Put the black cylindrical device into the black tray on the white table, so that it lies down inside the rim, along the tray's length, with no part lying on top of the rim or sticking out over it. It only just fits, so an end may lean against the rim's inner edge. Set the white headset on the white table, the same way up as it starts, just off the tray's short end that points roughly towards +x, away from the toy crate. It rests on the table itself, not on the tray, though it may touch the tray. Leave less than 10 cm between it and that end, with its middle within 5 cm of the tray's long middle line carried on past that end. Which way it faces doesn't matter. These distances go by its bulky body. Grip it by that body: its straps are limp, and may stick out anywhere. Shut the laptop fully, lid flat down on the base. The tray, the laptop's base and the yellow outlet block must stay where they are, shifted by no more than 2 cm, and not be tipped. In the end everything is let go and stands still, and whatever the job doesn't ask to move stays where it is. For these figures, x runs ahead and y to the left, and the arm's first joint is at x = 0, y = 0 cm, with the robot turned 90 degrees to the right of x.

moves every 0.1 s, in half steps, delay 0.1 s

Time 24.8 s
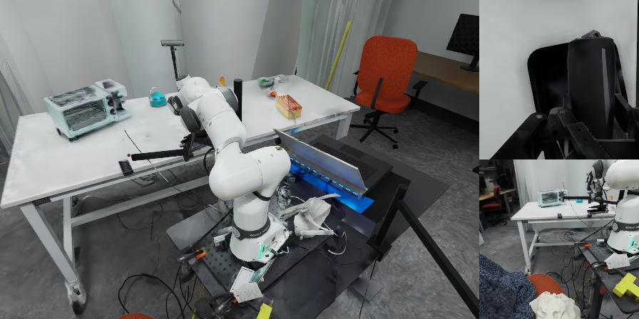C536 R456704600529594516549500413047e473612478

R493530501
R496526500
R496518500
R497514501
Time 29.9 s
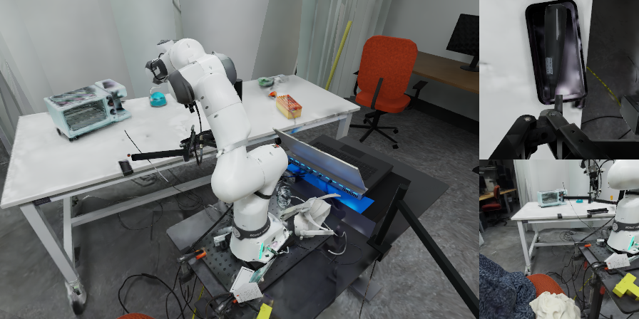C536 R437658575520597512554500416063e473575458

R472432375488484510493
R477444383491484509493
R483456393492486507494
R487464394492488507500
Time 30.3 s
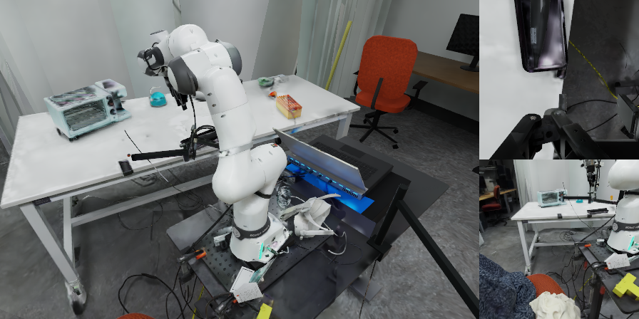C536 R431648558515598509558498418056e477564448

R488468395492488507500
R488470397494490508500
R488472395494490508492
R488474395495492509492
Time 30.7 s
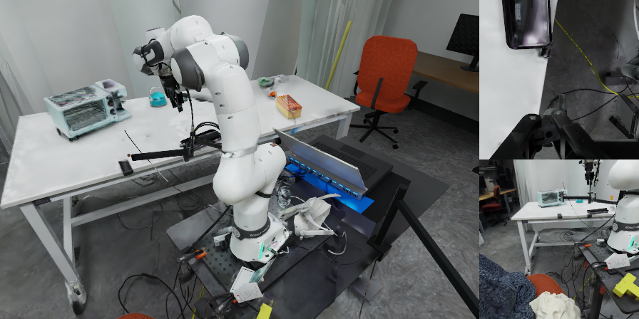C536 R429644544512599505561497421055e482557439

R490476396496492507494
R490478396496492507495
R489480398496492507495
R490482401498494508495
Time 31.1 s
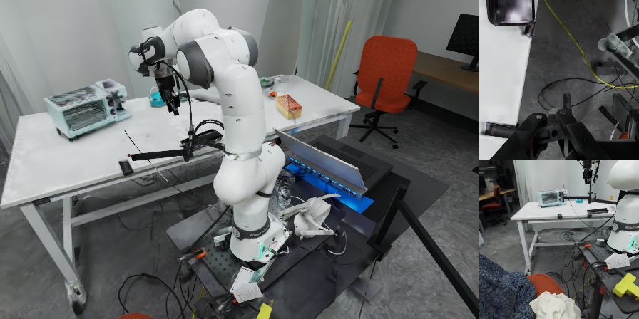C536 R427641529510600502564495424045e488551431

R490482401497494510495
R490482401497494510495
R488482404499494511500
R487482403499494511495
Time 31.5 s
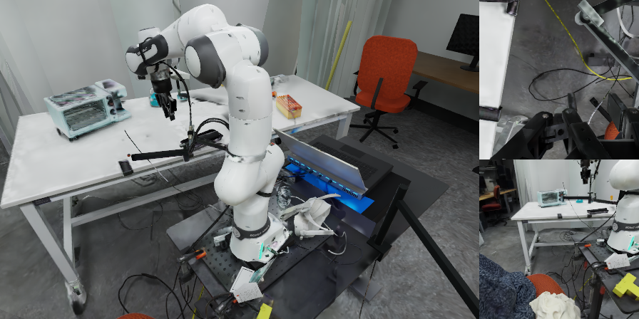C536 R426640514508600499567494426038e494548424

R485482402498494513500
R482482403498494513500
R480482402495494513495
R479482401495496513495
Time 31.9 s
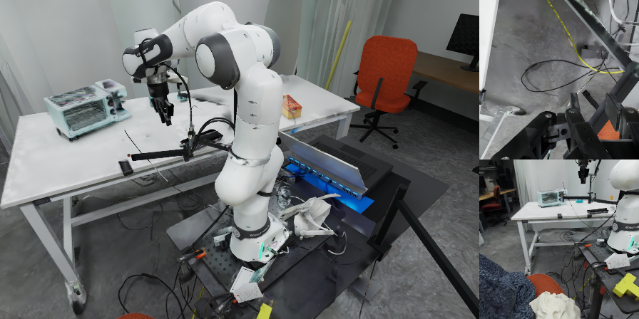C536 R426638500506600497569493428033e502545416

R479482404495496513500
R480482402495496513495
R480480402495496513495
R482480403495496513500
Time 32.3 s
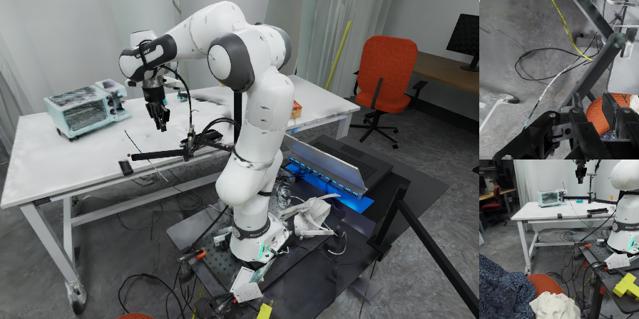C536 R424637485503600494571494430025e508545410

R481480401496494512495
R481480401496494512495
R481478401495496511500
R483478401494496512500
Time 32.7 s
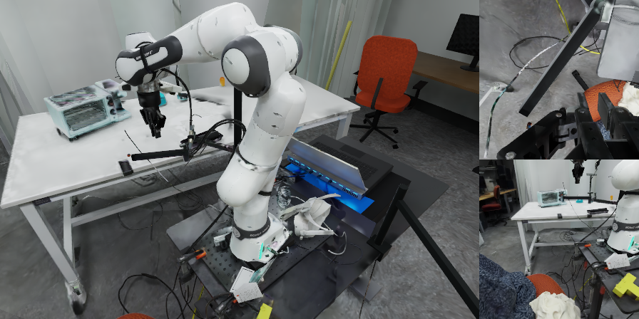C536 R422636471501600492574494433018e515545405

R484478400494496512500
R485478402495496511500
R486476401495496511491
R485476398493494510491
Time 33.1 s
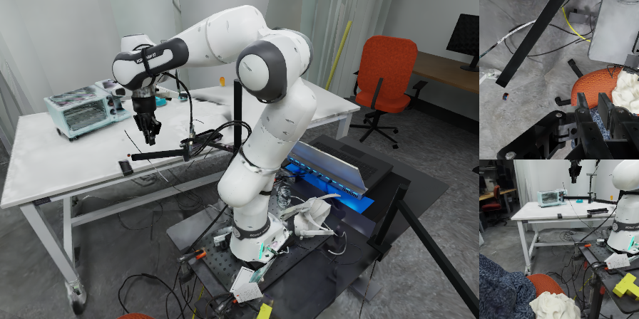C536 R421635455497599489576495435017e522546400

R484476400493494510493
R484476400493496510496
R484476400493496510495
R486478405493496510500
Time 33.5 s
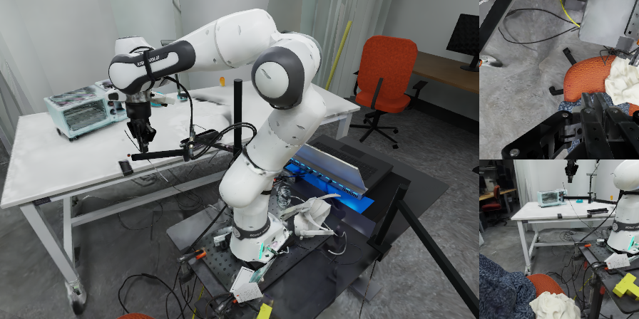C536 R419633442495599487577495437007e528547397

R489480429495496509500
R488480440496498507495
R488480449495498506495
R485482450495498506500
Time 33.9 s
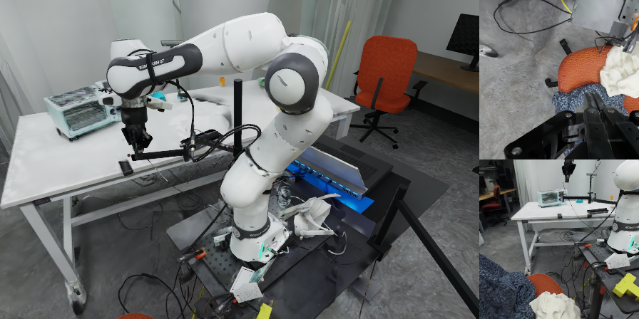C536 R419632431493599485579496439000e533549395

R485482454495498506500
R487482460495498506500
R486482466496498507500
R487482469497500505500
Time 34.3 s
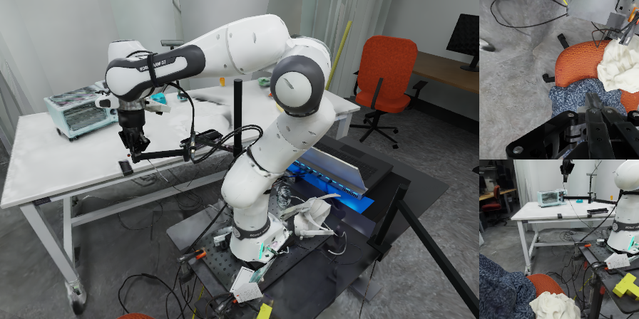C536 R418632426493598484579496439000e534549394

R486482470497500505500
R486482470497500505500
R485484472495498504500
R487484478497498505500
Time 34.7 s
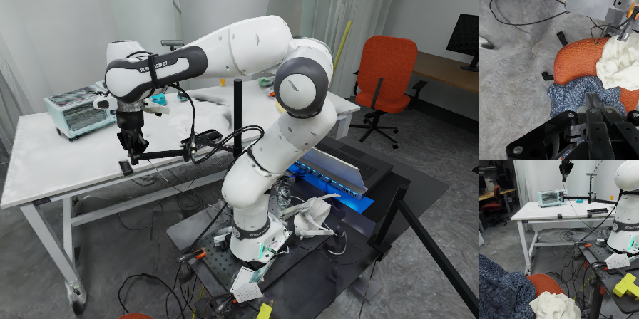C536 R418631423492598483580496440000e536550394

R486484484497500505500
R487484486497500505500
R488484489497500505500
R488486489
R488486489
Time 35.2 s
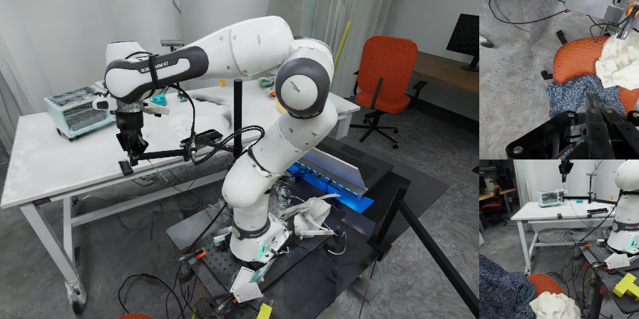C536 R418631422492598483580496440000e536550394

R488486492
R488490496
R490492502
R491494504
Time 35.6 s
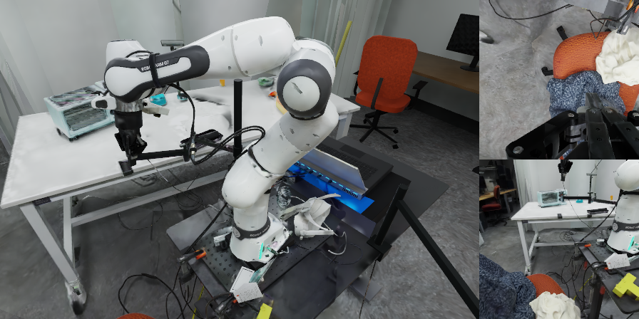C536 R417630420490598482580497440000e537550393

R493498505
R495500504
R495502504
R497502505
